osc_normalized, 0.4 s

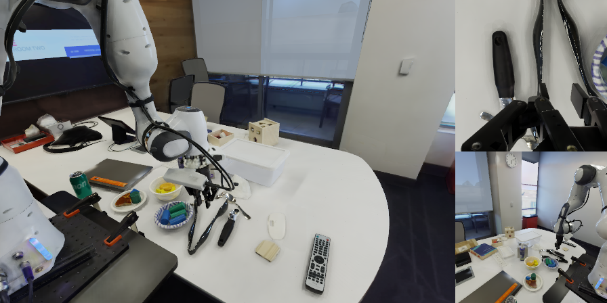R 407 -217 124, 1 -2 -100, -9 100 -2, 31. Camera -60 -619 642, 75 47 -46, 51 -86 -4

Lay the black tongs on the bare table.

[-0.002, -0.031, -0.191, 0.000, -0.007, 0.009, 0.28]
